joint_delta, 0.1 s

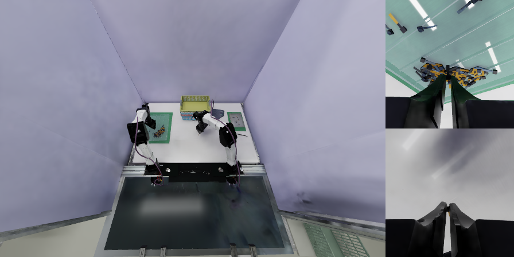R joints 35 122 102 -69 9 76, 328 -59 71, 12 -11 -99, -64 -77 1, 7. L joints 13 118 94 -60 -6 -46, 384 386 64, 8 12 -99, 86 -51 1, 6. Camera -169 17 954, 52 -1 -85, -1 -100 1

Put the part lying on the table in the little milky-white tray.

R443451415541502407494 L438471458502500529495
